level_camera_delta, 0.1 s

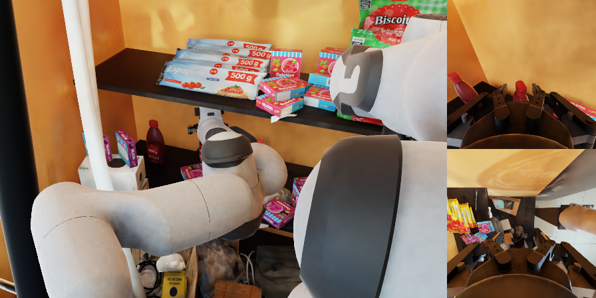R 308 493 590, 0 100 0, -35 0 -94, 85. L -63 724 1250, -15 39 91, 99 0 16, 58. Camera 1264, 0 55 84, 100 0 0

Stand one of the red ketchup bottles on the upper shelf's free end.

L504501497500500500459
